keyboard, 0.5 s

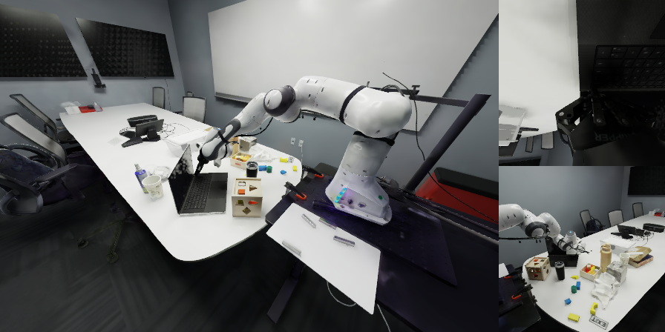R -335 575 793, -50 87 -4, 7 0 -100, 0. Camera 610, 1 54 84, 100 -3 0

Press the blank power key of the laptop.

-
